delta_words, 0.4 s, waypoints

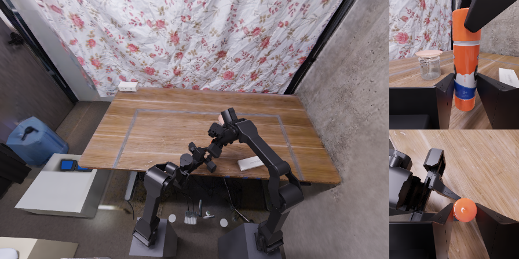R 112 679 446, -42 87 27, 53 -1 85, 22. L 111 744 450, 76 0 65, 65 -1 -76, 23. Camera 856, 2 79 62, 100 -3 0

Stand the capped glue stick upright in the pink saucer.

R up 5 near 1 tipnear 1 tipright 1 close 22 L left 1 down 2 tipaway 1 close 23
